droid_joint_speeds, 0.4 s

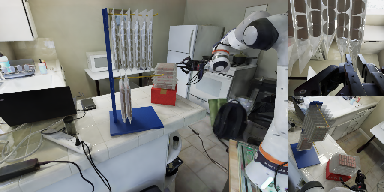R joints -16 17 -40 -117 109 98 -39, 577 -386 236, 96 29 -1, 1 0 100, 16. Camera 264 652 466, 46 -78 -42, -86 -51 0

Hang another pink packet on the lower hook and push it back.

[0.01, 0.00, -0.01, 0.00, 0.00, 0.00, 0.00, 0.81]
